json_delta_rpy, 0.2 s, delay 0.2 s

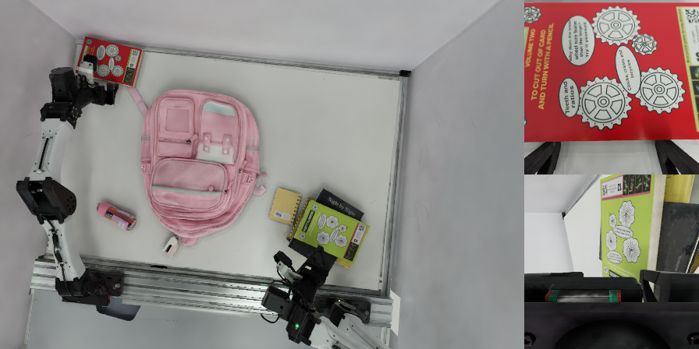R 182 -292 150, 77 -27 -58, -55 18 -81, 66. L 651 453 14, 59 -8 -80, -13 -99 0, 91. Camera 357 -126 1174, 4 1 -100, 10 -99 -1

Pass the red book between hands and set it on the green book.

{"left": {"position": {"x": 1.7, "y": -2.4, "z": -2.5}, "rotation": {"roll": -0.1, "pitch": -0.3, "yaw": 1.5}}}
